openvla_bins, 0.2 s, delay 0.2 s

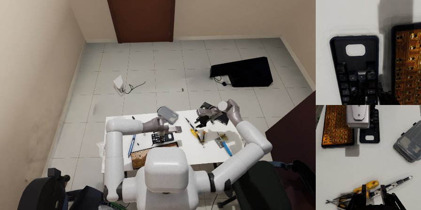R 286 144 1285, -59 52 62, -16 -82 54, 28. L 28 269 1339, 3 54 84, 17 83 -54, 22. Camera 1296, -2 -54 -84

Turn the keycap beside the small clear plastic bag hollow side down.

128 128 128 128 128 128 103 116 122 130 133 155 125 103
